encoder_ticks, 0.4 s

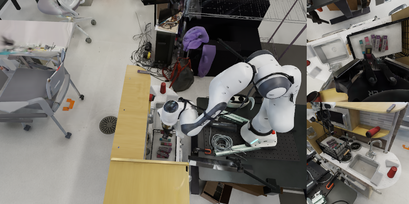R joints 0 20 10 -125 -8 144 29, 549 98 273, 0 0 -100, 23 97 0, 17. Camera 572 594 1469, 6 -51 -86, -99 -12 0
2044,2273,2166,620,1956,3691,2382,17

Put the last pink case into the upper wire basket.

2101,2431,2137,661,1906,3804,2462,0
